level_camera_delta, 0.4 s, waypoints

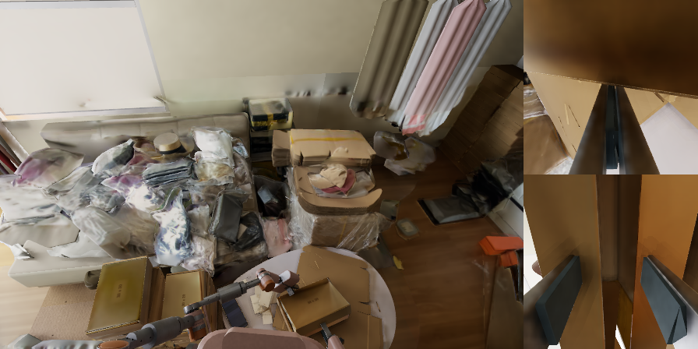R 300 1317 313, -27 33 91, 10 94 -31, 42. L 201 1365 521, 66 75 8, -72 65 -22, 0. Camera 1428, 1 71 70, 100 -1 0

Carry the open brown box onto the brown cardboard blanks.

R495476512515500505497 L501500498500500500500
